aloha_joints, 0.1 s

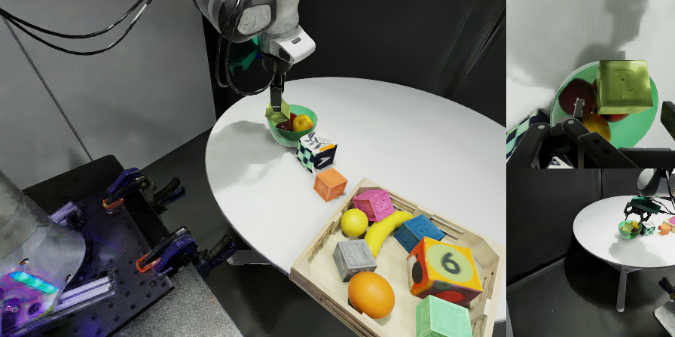R joints 4 25 1 -124 21 162 36, 624 61 144, 24 15 -96, 73 63 28, 75. Camera 149 -385 488, 47 56 -69, 76 -65 -1
[0.074, 0.436, 0.020, -2.158, 0.369, 2.834, 0.635, 0.85]

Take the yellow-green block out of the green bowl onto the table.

[0.079, 0.463, 0.023, -2.144, 0.366, 2.854, 0.633, 0.85]
